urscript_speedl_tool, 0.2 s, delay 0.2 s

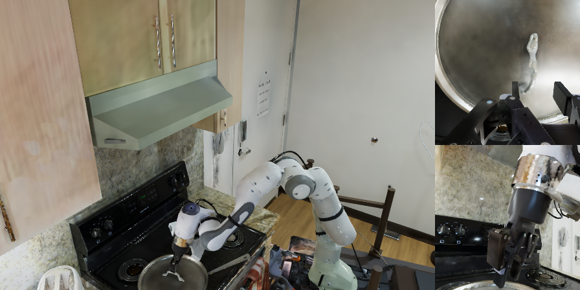R -188 1137 1138, -25 97 8, -27 1 -96, 44. Camera 1340, 0 43 90, 100 0 0

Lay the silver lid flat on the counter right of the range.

speedl(in_tool([0.000, 0.000, 0.000, 0.00, 0.00, 0.00]), a=5)
rq_move(127)
